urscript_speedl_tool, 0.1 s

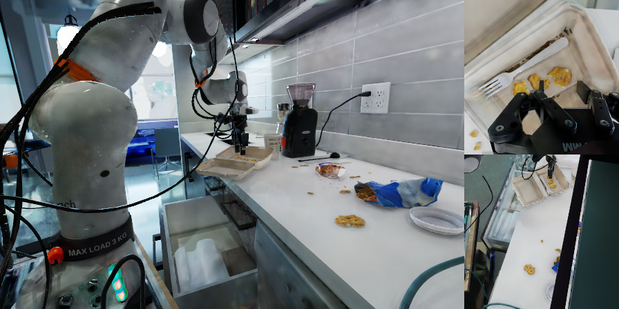R 27 222 1020, 1 100 1, -38 0 92, 54. Camera 269, -1 22 98, 100 4 0

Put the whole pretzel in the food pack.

speedl(in_tool([0.010, -0.132, -0.103, 0.02, -0.01, -0.34]), a=5)
rq_move(27)
